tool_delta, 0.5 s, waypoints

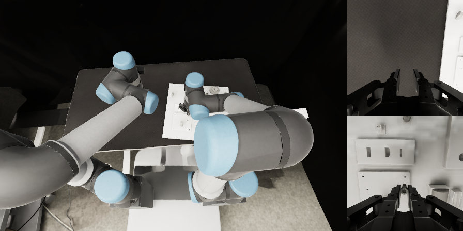R 76 878 486, 0 100 0, 100 0 -10, 12. L -194 768 518, 0 100 9, 100 0 -5, 23. Camera 949, -2 88 47, 100 2 0

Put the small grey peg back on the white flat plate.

R615659504500500500488 L500500500500500500499
